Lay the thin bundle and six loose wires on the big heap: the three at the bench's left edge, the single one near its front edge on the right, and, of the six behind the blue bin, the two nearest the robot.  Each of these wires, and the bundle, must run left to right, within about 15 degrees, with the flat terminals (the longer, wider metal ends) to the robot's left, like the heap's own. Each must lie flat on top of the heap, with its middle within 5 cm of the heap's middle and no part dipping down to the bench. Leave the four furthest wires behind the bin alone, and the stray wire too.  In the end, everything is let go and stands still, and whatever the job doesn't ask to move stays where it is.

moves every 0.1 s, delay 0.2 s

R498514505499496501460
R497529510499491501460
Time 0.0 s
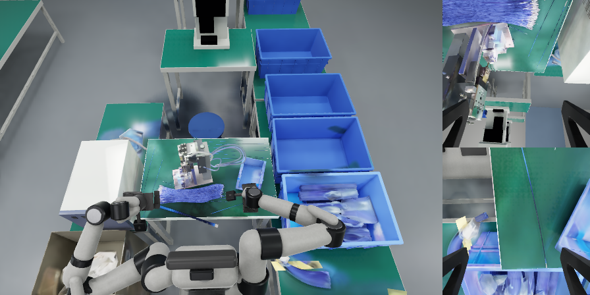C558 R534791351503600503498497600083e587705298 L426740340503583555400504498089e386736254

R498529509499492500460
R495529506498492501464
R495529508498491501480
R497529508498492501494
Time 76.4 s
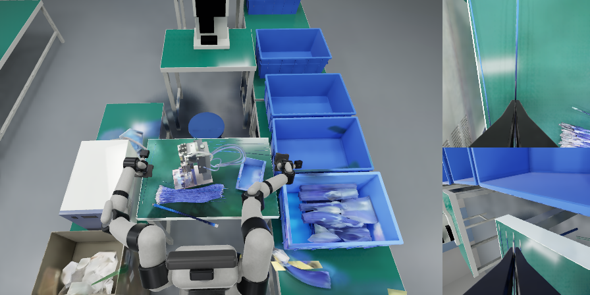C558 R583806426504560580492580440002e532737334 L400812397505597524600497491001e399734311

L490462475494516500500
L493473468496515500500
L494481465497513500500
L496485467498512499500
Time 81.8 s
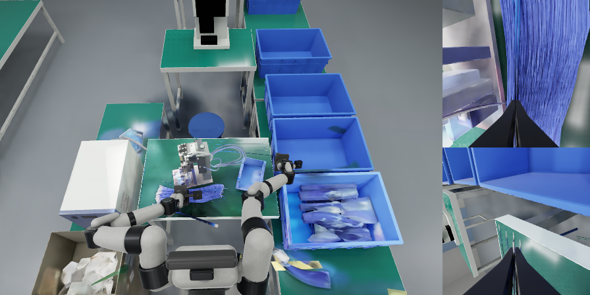C558 R583806426504560580492580440001e532737334 L455813372518584550506550414001e392729299

hold
hold
hold
L499500500500501500517
L499500500500500500517
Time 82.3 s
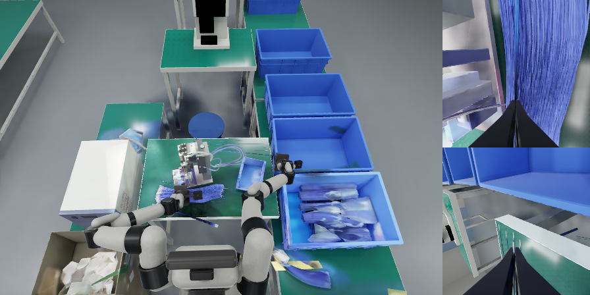C558 R583806426504560580492580440001e532737334 L456813372519584550506550414003e392729299

L499500500500500501511
hold
hold
hold
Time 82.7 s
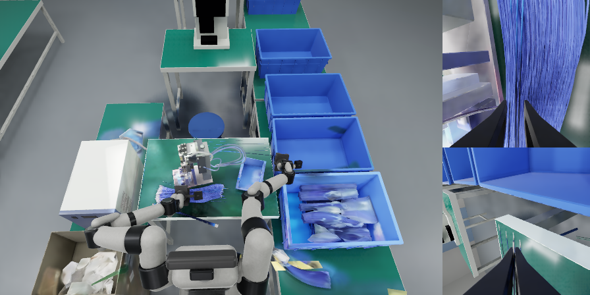C558 R583806426504560580492580440001e532737334 L456813372519584550505550414016e392729299

L496488493499499500500
L494476485499498499500
L487476484498492498500
L478483489497486497500
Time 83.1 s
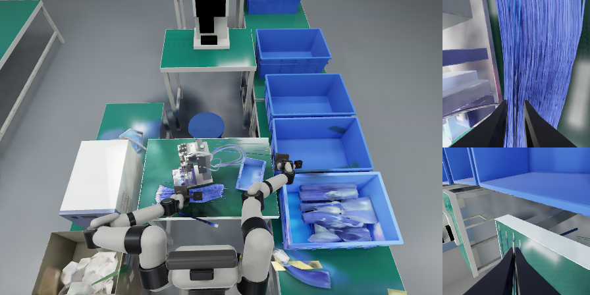C558 R583806426504560580492580440001e532737334 L456809369520585549506549413016e390726298

L473488493496483496500
L473491493496483496500
L473495492496482495500
L474496493496482494500
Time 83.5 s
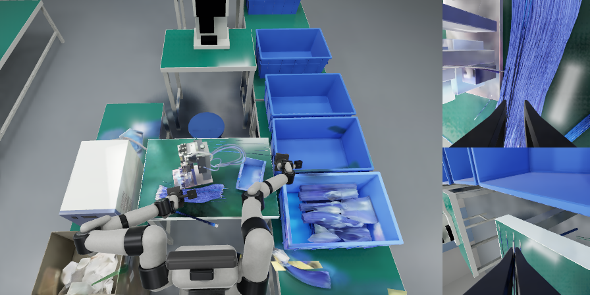C558 R583806426504560580492580440001e532737334 L446804365513586548527544414016e387721293

L474497494497482495500
L474497496497482495500
L476497499497482494500e498487495
L474498502497482494500e498487496
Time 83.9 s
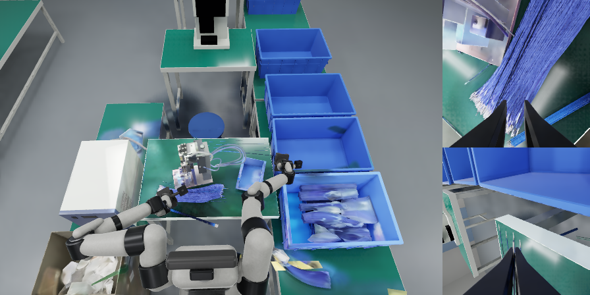C558 R583806426504560580492580440001e532737334 L436803362508588546552536423016e385718289

L471497508498482495500
L471497510498482496500
L472500512498482496500
L473501514498482495500
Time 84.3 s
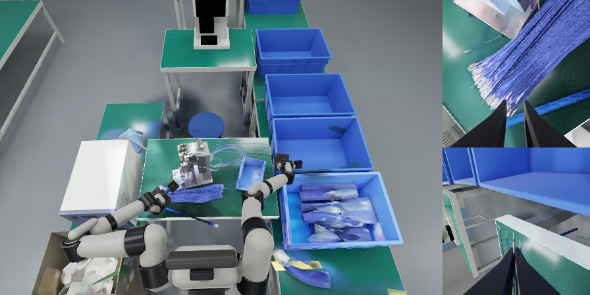C558 R583806426504560580492580440001e532737334 L426803363504590543572527437016e384715288

L473502519498482495500
L474504520497482495500
L476506523496482494500
L477507524496483494500
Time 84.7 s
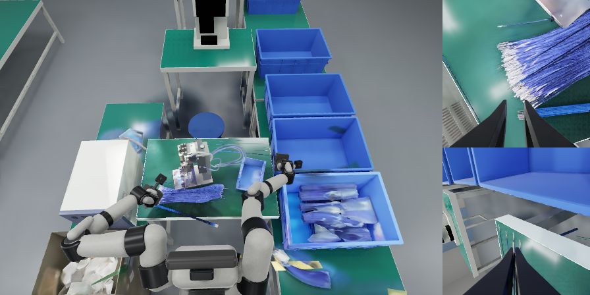C558 R583806426504560580492580440001e532737334 L414804369499592540588520457016e384715289

L487504516498490496500
L489504515498490496500
L483507520497486494500
L484504518499489496500
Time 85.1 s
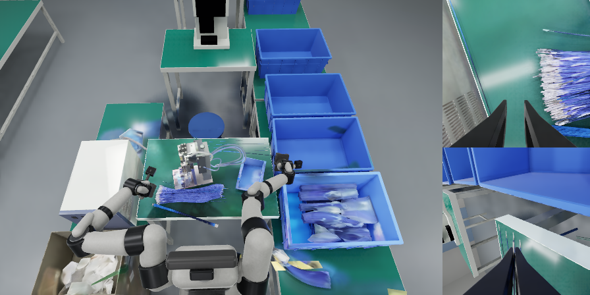C558 R583806426504560580492580440001e532737334 L406806375498594535595512473016e385720293

L488506514499491496500
L490509514498490495500
L485509516498489496500
L494505510499494497500
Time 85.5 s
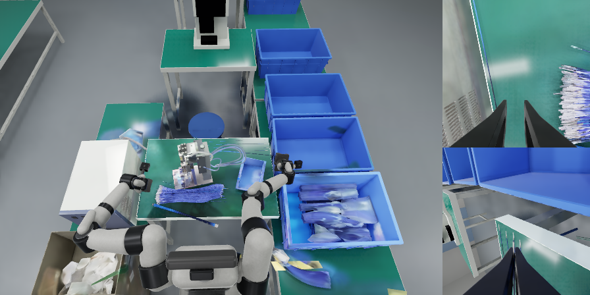C558 R583806426504560580492580440001e532737334 L397809382496595532599508489016e387724297

L499506507500497497500
L497507506500497498500e505499507
L495508505500496498500e505499507
L497505506501497499500
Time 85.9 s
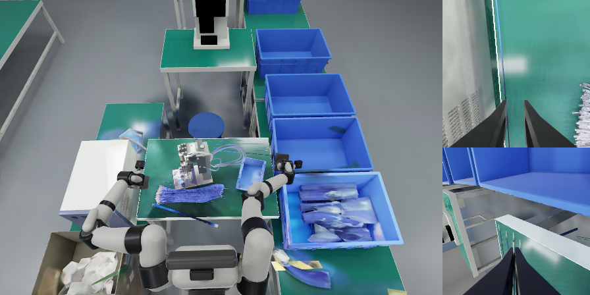C558 R583806426504560580492580440001e532737334 L393813384496595529600506497016e389727300

L500500509502498498500
L500500507
L499501506502498499500
L499501506
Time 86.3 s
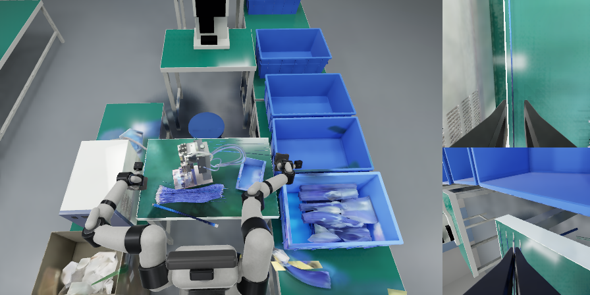C558 R583806426504560580492580440001e532737334 L392816384495596528600505500016e391728302

L498501506501498499500e503497505
L498502505e504496506
L501499505
L505496507
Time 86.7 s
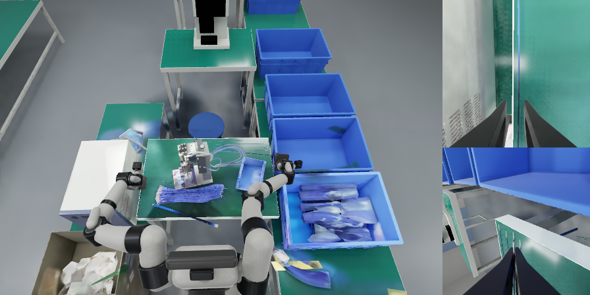C558 R583806426504560580492580440001e532737334 L389817385494596528600505503016e391728303

L504498504
L504499503
L503499502
L501499501
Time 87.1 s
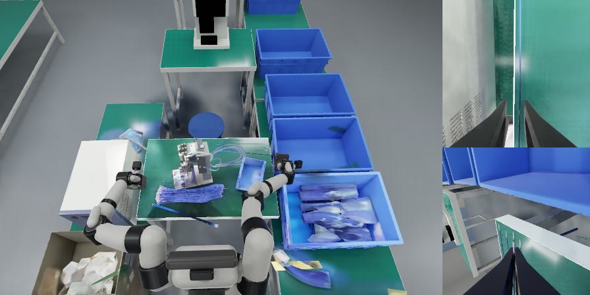C558 R583806426504560580492580440001e532737334 L390817386495595529600505503016e392727303

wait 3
L501502500
L502504500
L502506499
L501507498
L500507498
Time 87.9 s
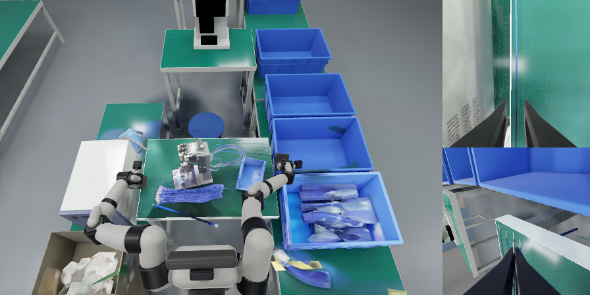C558 R583806426504560580492580440001e532737334 L391817387496595530600504503016e392728304

L500507498
L500508497
L499508497e503497503
L499508497e503496504
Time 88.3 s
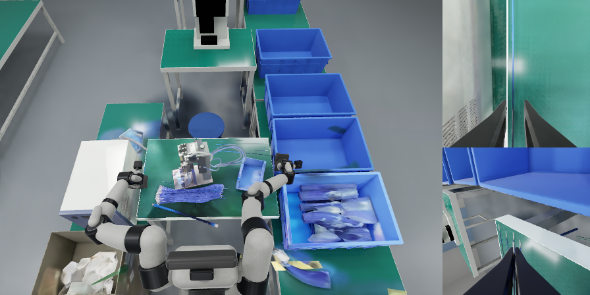C558 R583806426504560580492580440001e532737334 L392818387496595531600504503016e392728304

L499505499
L500503503
L500506500
L499507500
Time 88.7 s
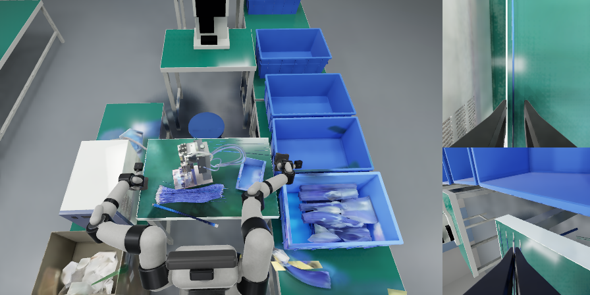C558 R583806426504560580492580440001e532737334 L392821386496595530600504503016e393728305

L500500500
L500500500
L499501499
hold
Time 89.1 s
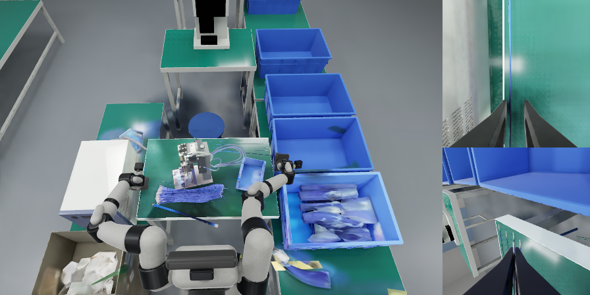C558 R583806426504560580492580440001e532737334 L392821386496595530600503503016e393728305

L499502498500500500495
L498503498500500500495
L499502499500500500495
L499501499500500500495
L498501499500500500495
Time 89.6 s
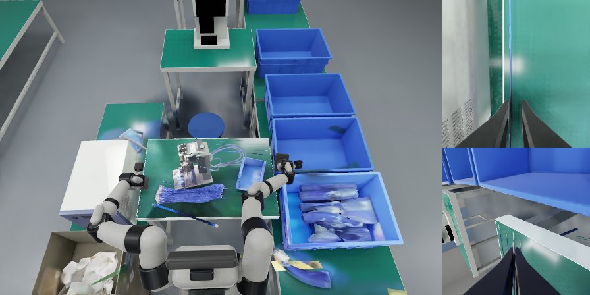C558 R583806426504560580492580440001e532737334 L392821387496595530600503503011e393728305

L499503500500500500495
L499503500
hold
L500500500
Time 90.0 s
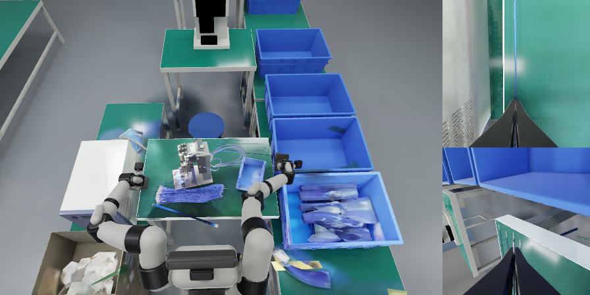C558 R583806426504560580492580440001e532737334 L392821387496595530600503503001e393727305

hold
L500500500500500500507
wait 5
L499496499500500500509
L500491499
L509478493503500500500
L514467486506500500500
L507475490505500501500
L494488497
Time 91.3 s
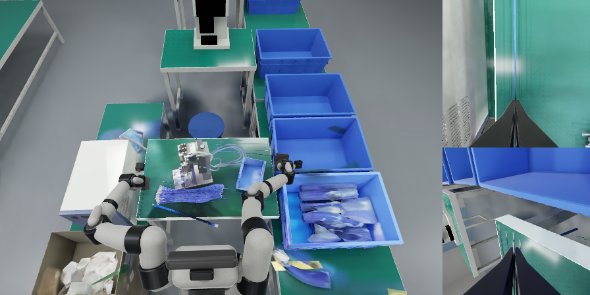C558 R583806426504560580492580440001e532737334 L398815384499594534600501502001e391725302

L493497501
L497498501
L497498501
L497498501
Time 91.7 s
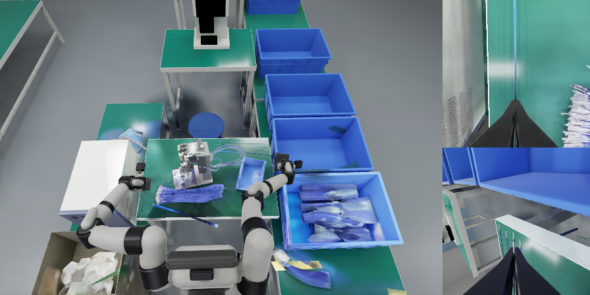C558 R583806426504560580492580440001e532737334 L398812383498594535600502502001e389722299

L498499500
L498499500
hold
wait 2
L497487490498507499500
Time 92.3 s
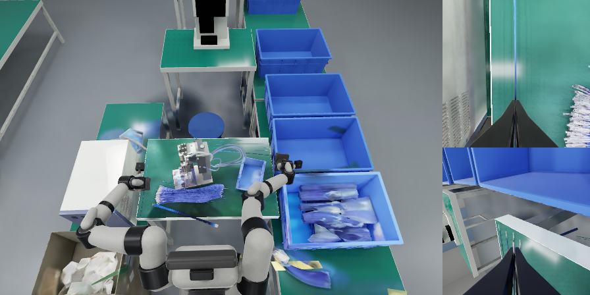C558 R583806426504560580492580440001e532737334 L397812383497593535600502502001e388719298

L494473480496515498500
L491463475495519498500
L492462476496519499500
L498470468496519499500
L502475462496519499500
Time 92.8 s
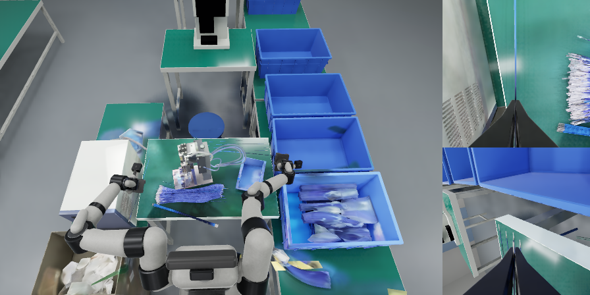C558 R583806426504560580492580440001e532737334 L394800375506595530598500479001e386709291

L504481461497517499500
L506484465499515500500
L508488469499513500500
L510491469499513500500
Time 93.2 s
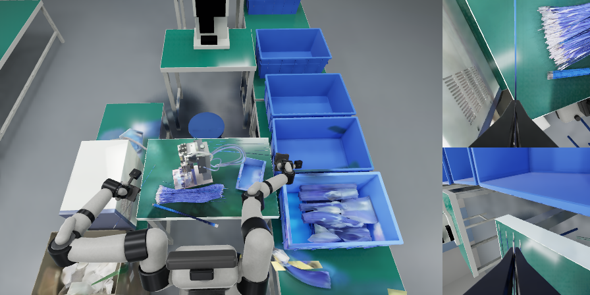C558 R583806426504560580492580440001e532737334 L396792358513596523589499454001e385695279

L512492468499513500500
L512493469499512499500
L516495475501513500500
L521497479502515502500
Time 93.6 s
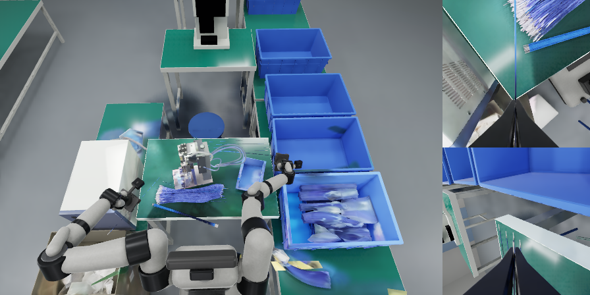C558 R583806426504560580492580440001e532737334 L400790347517596520581499441001e386689272

L532501485503517503500
L535502492504517503500
L537504502506516503500
L537507508507515504500
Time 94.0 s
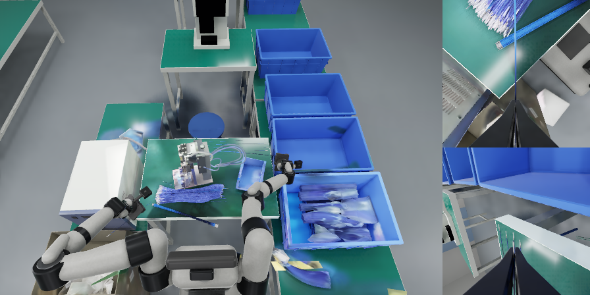C558 R583806426504560580492580440001e532737334 L410790342516596522564507423001e387687269

L530507506505511502500
L532509506504511501500
L531509512507512503500
L534509512506511502500
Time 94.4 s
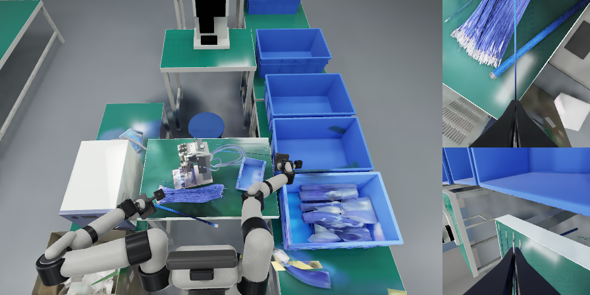C558 R583806426504560580492580440001e532737334 L419791346514595528552517416001e386691272

L536510512505510500500
L533510516507511501500
L534510517507511501500
L534510517507510501500
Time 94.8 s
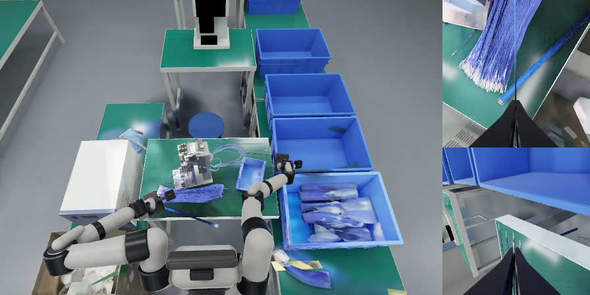C558 R583806426504560580492580440001e532737334 L433794353517592536536529411001e385699280

L533512518508510501500
L533512517507511501500e507521525
L533513516507511501500e509520525
L534509522509511500500
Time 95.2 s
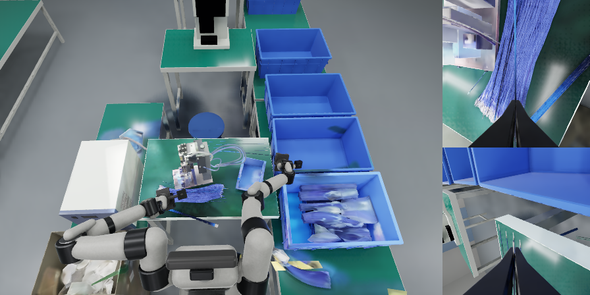C558 R583806426504560580492580440001e532737334 L444800359519589542523537410001e386709289

L536506526510511499500
L532512518507509499500
L526514513505508499500
L522513510504507499500
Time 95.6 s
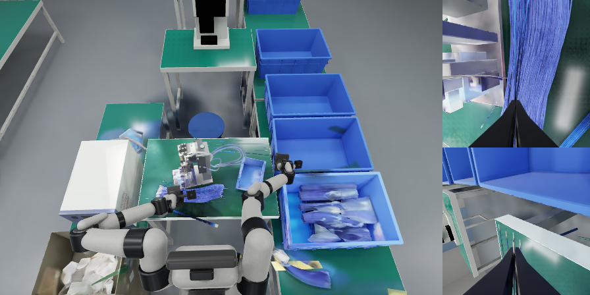C558 R583806426504560580492580440001e532737334 L454803369524583550510549413001e389716296

L517510508503505499500
L512511503
L507512501
L504511501
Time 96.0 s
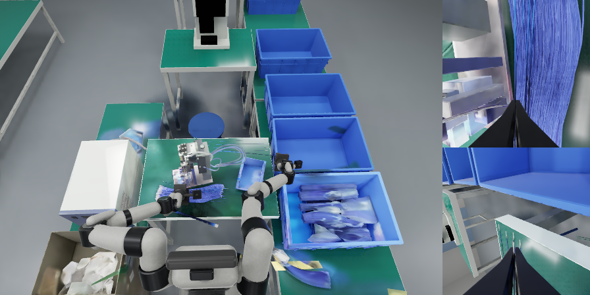C558 R583806426504560580492580440001e532737334 L459807372527581551506552415001e391721299

L505509501
L505506501
L504506501
L504506501
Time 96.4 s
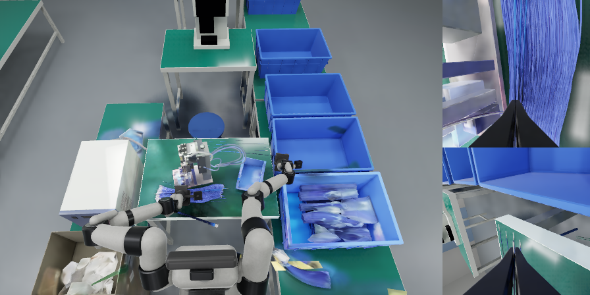C558 R583806426504560580492580440001e532737334 L459811372527582551506551414001e392724300

L504505502
L505504502
L504502502
L504500502
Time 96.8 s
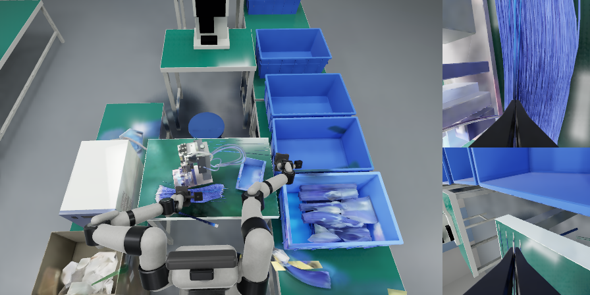C558 R583806426504560580492580440001e532737334 L459813372527582551506551414001e392725301

L503499502
L503499502
L503500501
hold
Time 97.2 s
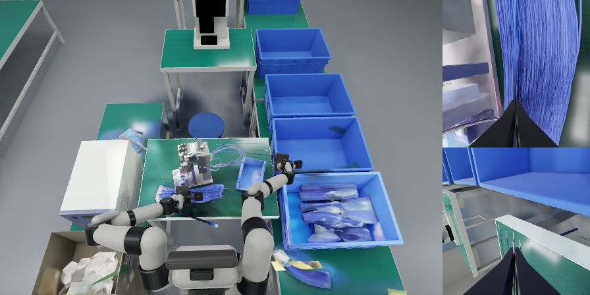C558 R583806426504560580492580440001e532737334 L459813372527582551506551414001e393726301

hold
hold
hold
L499500500501500500520
L500500500501500500520
